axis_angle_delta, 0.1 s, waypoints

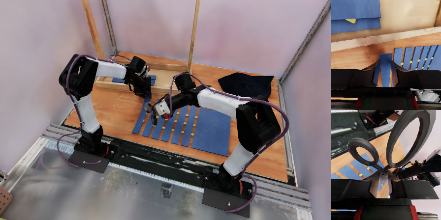R 183 65 161, -29 83 -48, 43 56 70, 26. L 356 171 44, 47 -26 -84, 1 -95 30, 35. Camera -325 -133 810, 61 18 -77, 28 -96 0

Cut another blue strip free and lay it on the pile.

right rotation: -0.24 0.92 0.30 0.3; gripper: 0.0
left position: -0.5 1.3 2.5; rotation: 0.69 0.04 -0.72 5.2; gripper: 2.0
